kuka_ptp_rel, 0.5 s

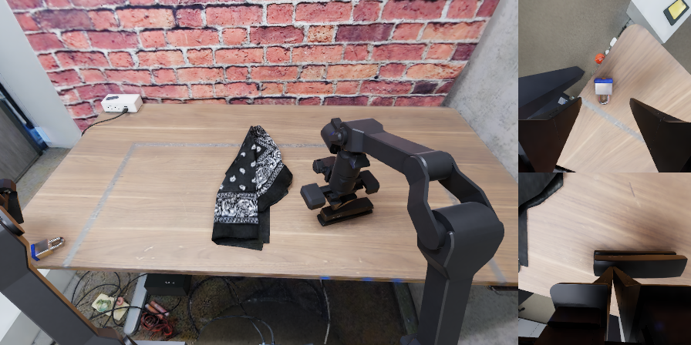R joints 13 116 92 -66 0 -6, 374 -162 58, 1 0 -100, 32 -95 0, 0. L joints 52 130 122 -84 0 -72, 263 592 93, -2 -3 -100, 82 57 -3, 69. Camera -54 18 633, 69 3 -72, 3 -100 -1

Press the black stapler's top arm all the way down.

R: PTP_REL {A1 0.21, A2 0.41, A3 -1.43, A4 1.84, A5 0.00, A6 0.21}
L: GRIP(69.8)
